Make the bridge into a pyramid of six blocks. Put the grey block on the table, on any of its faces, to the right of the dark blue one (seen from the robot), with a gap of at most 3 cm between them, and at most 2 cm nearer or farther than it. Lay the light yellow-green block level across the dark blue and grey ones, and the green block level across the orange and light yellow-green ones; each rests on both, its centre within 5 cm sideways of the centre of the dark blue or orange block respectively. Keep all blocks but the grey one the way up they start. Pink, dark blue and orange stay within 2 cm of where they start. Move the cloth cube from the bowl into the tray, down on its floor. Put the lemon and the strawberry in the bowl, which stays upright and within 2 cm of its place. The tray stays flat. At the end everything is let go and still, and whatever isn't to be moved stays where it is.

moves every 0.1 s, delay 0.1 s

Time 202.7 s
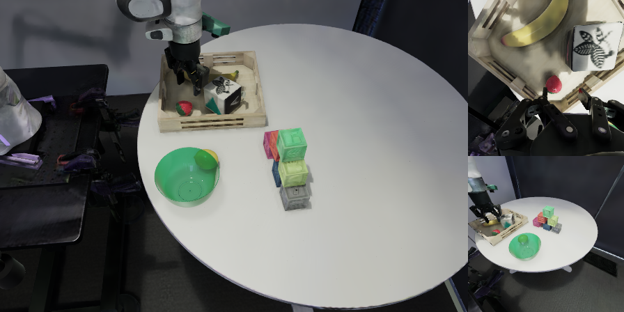C554 R466675435498600499574501433062e394522421

R488507497501502498500
R492508498501502498500
R494509500501501498500
R495511500
R496512501
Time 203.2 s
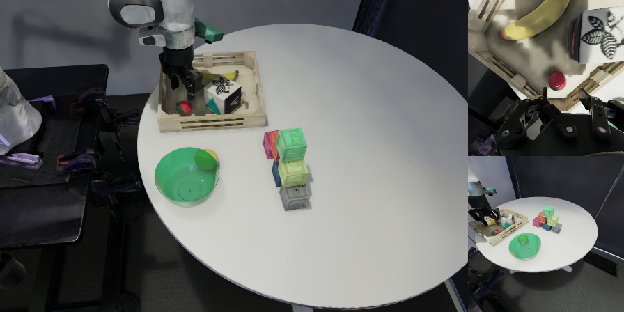C554 R463678434498600499573501432062e395522422

R496513500501501498500
R497513500
R497511499
R498507499
R499504499
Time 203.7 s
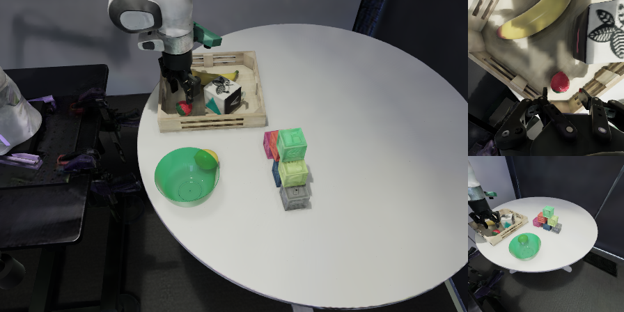C554 R462681435498600499572501431062e397524423

R500502499
hold
hold
R499501498
R498501497
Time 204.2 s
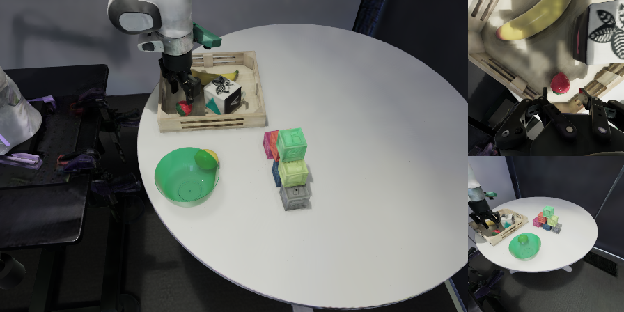C554 R462682435499600499572500431062e397524423

R498500498
R499500499
hold
hold
hold
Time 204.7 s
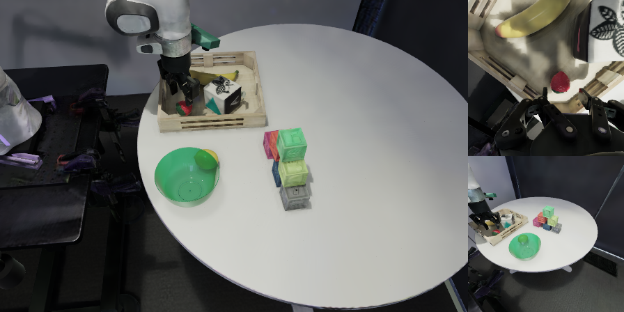C554 R462682434500600500573500431062e398524423

R501502501
R502505502
R502507502
R502509501
R502508501
R503506500
R503504501
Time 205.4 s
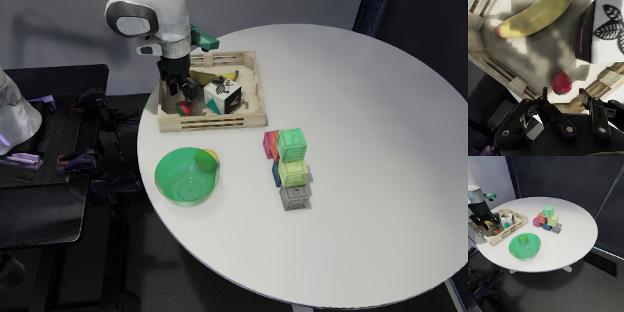C554 R461684435500600500573500431062e399525424

R504503501
R504508501
R504514501
R504520500
R503524500
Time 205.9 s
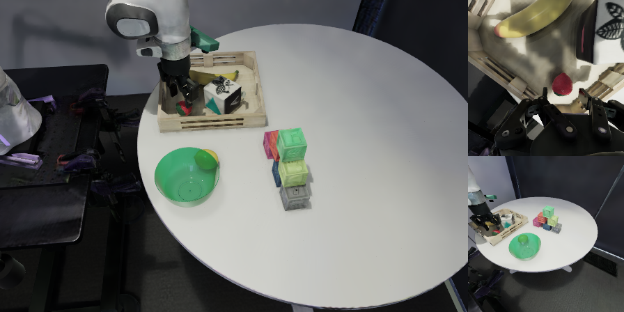C554 R461686435500600500573500431062e400526424

R504523500
R504521501
R505514501
R505509502
R505505502500500500495
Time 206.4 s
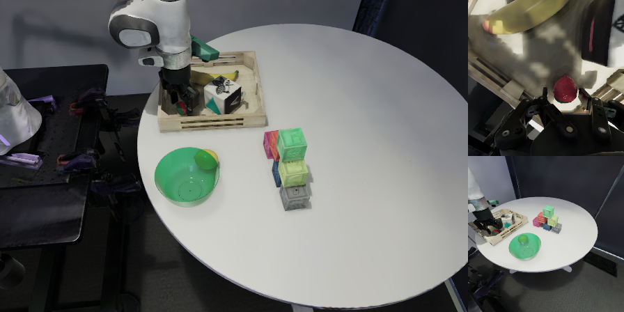C554 R461692434500600500573500431062e405530426

R504503502500500500495
R504502501500500500494
R503503501
R503503501
R503503501
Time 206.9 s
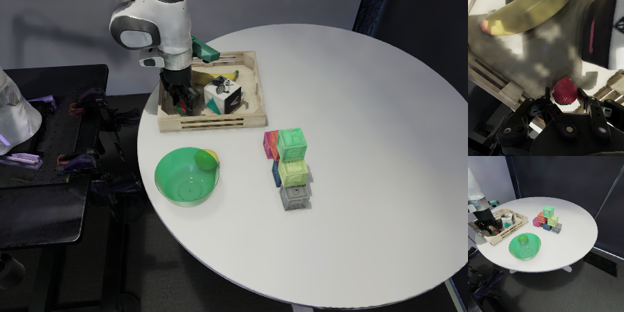C554 R461693435500600500573500431054e406531426

R503503501500500500460
R502502500500500500460
R501501500500500500460
R500501500500500500460
R499501500500500500460
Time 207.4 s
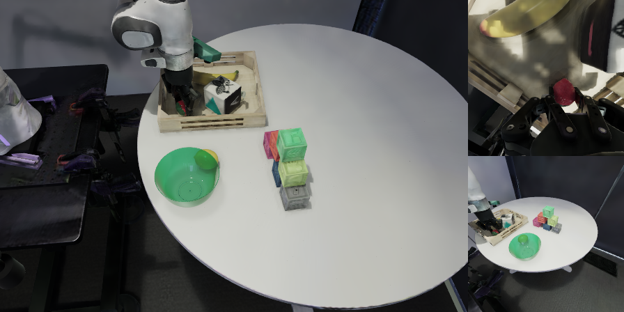C554 R462693435500600500573500431042e406531426

R499501500500500500460
R499501500500500500460
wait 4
R499494500
R499487500
R499474499499499500490
R499460498498498501490
R499447494497497502490
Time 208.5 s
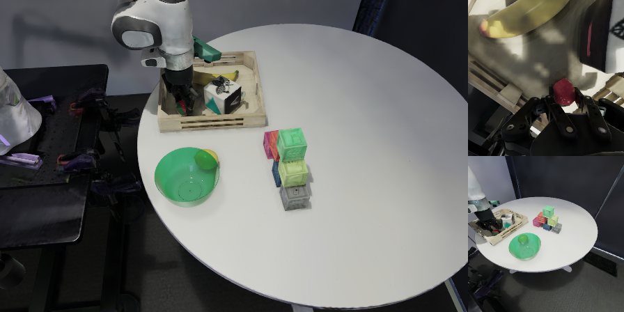C554 R463691435500600500573499432042e404529425

R496439492496496503490
R494438485496496503490
R491440480495497503490
R490448471495497503490
R489454465494497503490
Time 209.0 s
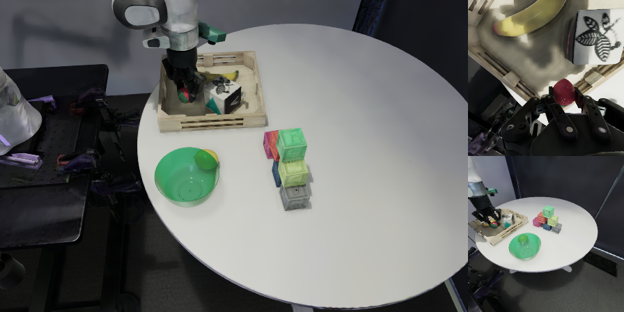C554 R466674430498600495578498437042e394522422

R489463459494497504490
R490469456494497504490
R491477454495497504490
R492482452495496504490
R493487450495495504490
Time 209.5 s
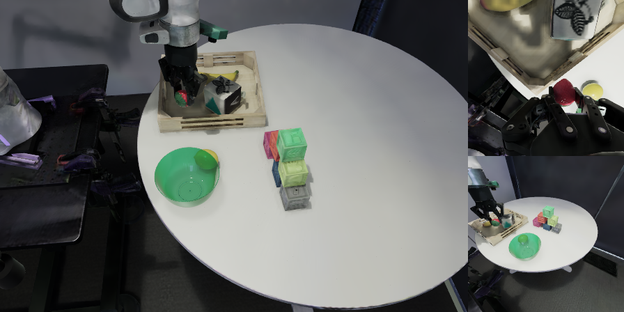C554 R467667415495599489580497441042e389518415

R494490449494494504490
R495491449494494504490
R496493449494494504490
R497494448494495504490
R498496448494495505490
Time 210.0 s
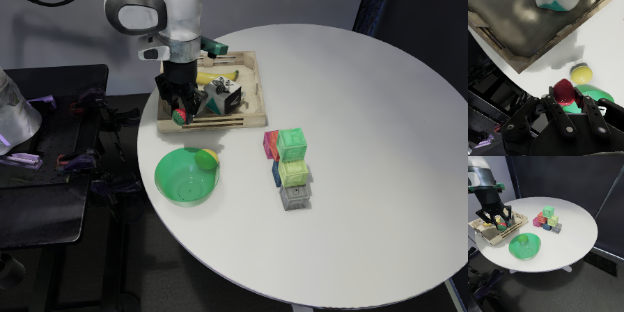C554 R467666398493598483584497446042e390518412

R500498447493494505490
R502499447493494505490
R502502447493494505490
R503504447493495505490
R503509448493494505490
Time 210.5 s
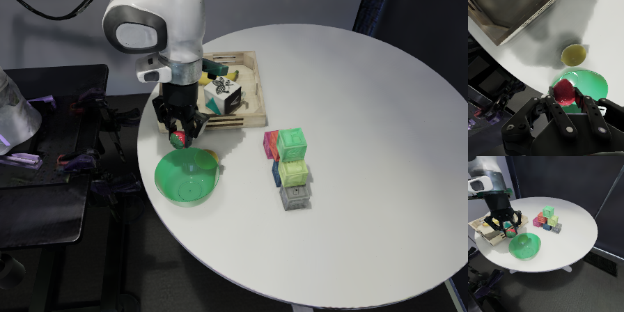C554 R467668380490597478587498452042e395520410

R504513450492494505490
R505520454492494505490
R505525458492494504490
R505529466493495504490
R505529474494495503490
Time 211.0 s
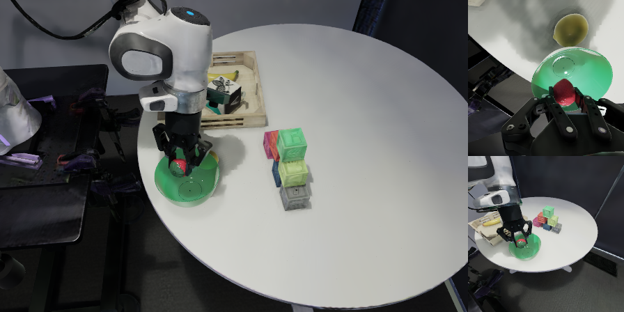C554 R467677366487595472590500457042e404526411

R505526481495496503490
R505516488497497502490
R505512492498498501490
R505508494
R504507495
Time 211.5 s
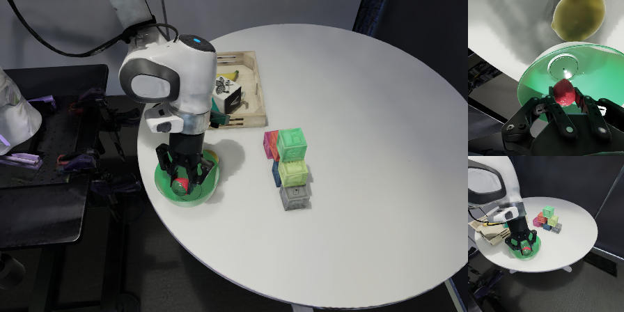C554 R468686362485594468592501460042e413533413

R503506496
R503505497
R503504497
R503504497
R503504497
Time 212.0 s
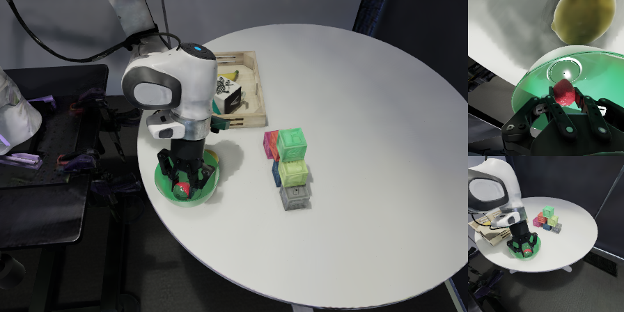C554 R468690362485594468592501461042e415536413

R503501497
R503498497
R503496498
R503494498
R502494498
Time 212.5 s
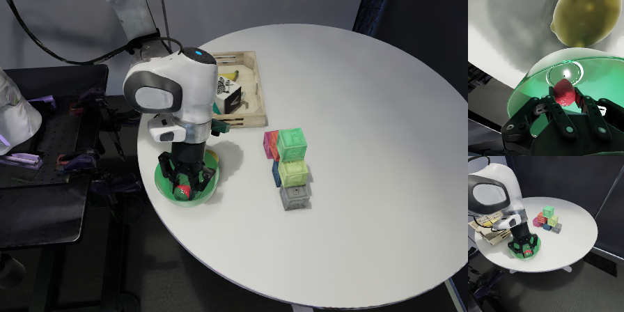C554 R468692362486593468592501461042e417538413

R500495499
R499496500
R498496500
R498496501
R498496501
R498496500
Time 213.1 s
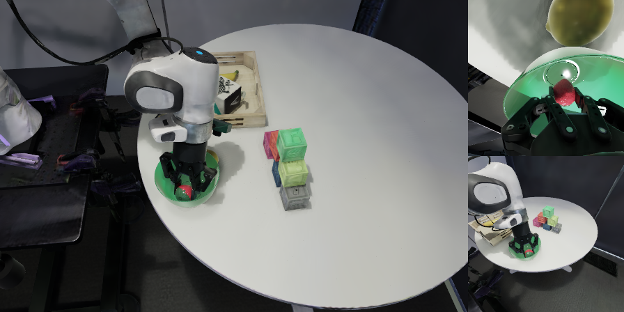C554 R469691361486594468592500460042e417538413

R497497500
R497498500
R497499500
R497500500
R498500500
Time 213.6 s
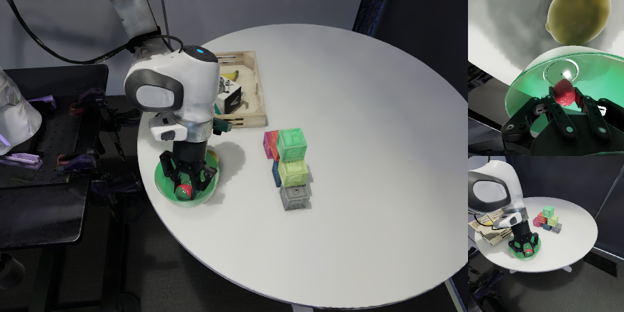C554 R469690361485594468592500460042e416537412

hold
hold
hold
hold
R500500500499500500514
R500499500499500500512
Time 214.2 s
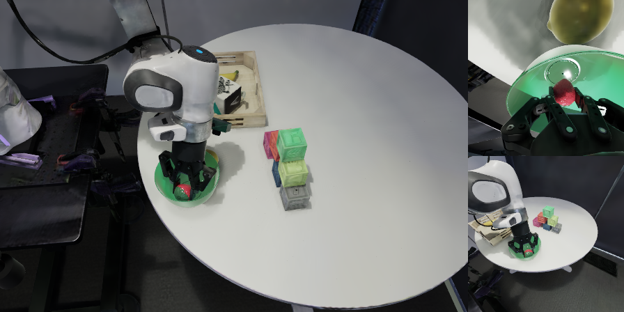C554 R468690361485594468592501460042e416537412

R500499501499500500512
R501499501499500500506
R503493503
R505488504
R506476507
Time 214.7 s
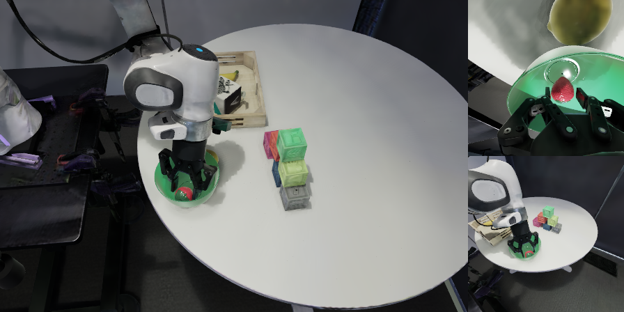C554 R469689362485593467592500460054e414535413

R506467511
R507460514501500499500
R506457517
R505458519502500499535
R505459521502500499535
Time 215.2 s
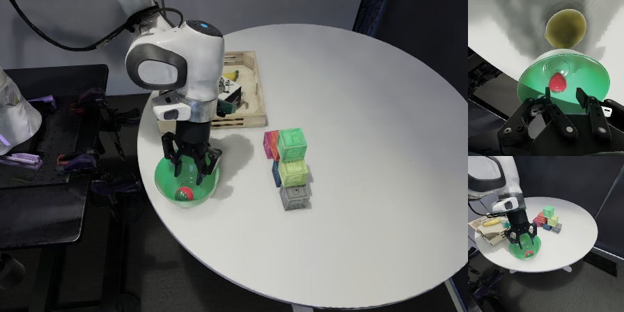C554 R472677367486594469592501460057e407529414

R506462523503500498531
R508464525503501498522
R509466526503501498514
R510467527503501498505
R513468529503501498500
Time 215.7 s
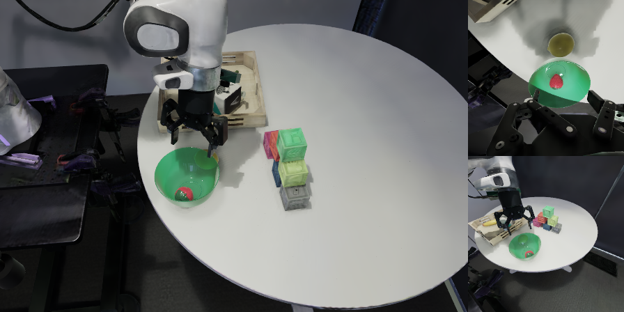C554 R475663377488596473592501461088e397522412

R515469530503501498500
R518477534503501498500
R520485536503502498500
R518506530503502498500
R515524523503502498500
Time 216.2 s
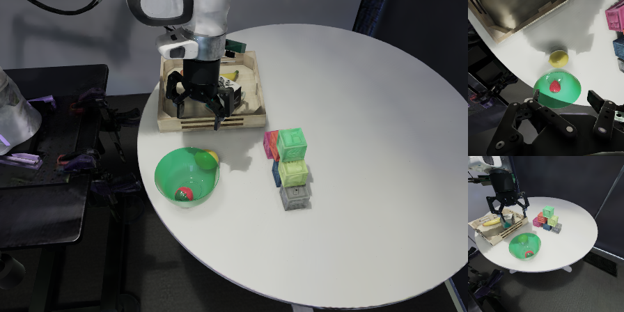C554 R479655389490597477592500462088e393519412

R511538511503502498500
R511549503503502498500
R509552496503501498500
R508548493503501498500
R508541492503500498500
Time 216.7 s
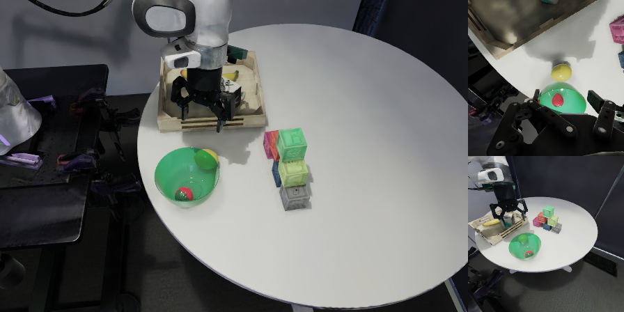C554 R479667392491598481592501460088e398523415

R509529495502500498500
R509524497
R509521498
R509521498
R509521497
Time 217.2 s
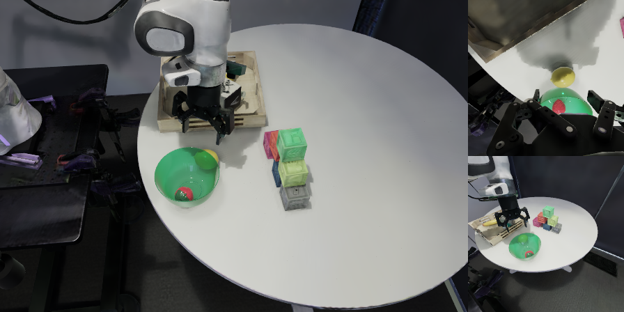C554 R479674390491598482592501460088e404526416

R509521497502500498500
R509520497
R509520497
R509518497
R509516498
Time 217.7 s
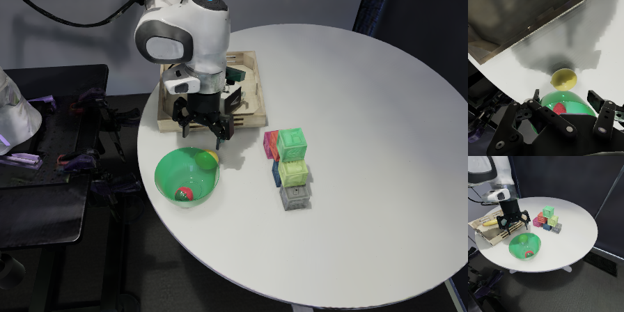C554 R478678390491598483591501460088e406528416

R509513499
R509511499
R510510499
R510510499
R509509499
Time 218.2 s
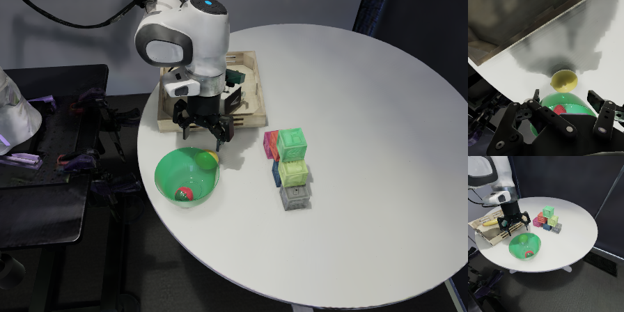C554 R479680390492598483591500460088e407529416

R507507499
R504504499
R502501500
hold
R500498501
